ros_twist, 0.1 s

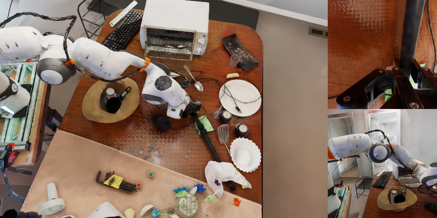R 858 -95 21, 47 -4 -88, 85 28 44, 20. Camera 660 -554 1078, 4 43 -90, 100 -8 0

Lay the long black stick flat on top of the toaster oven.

twist: {linear: {x: 0.033, y: 0.043, z: -0.002}, angular: {x: 0.03, y: -0.10, z: -0.15}}
gripper: {position: 0.000}
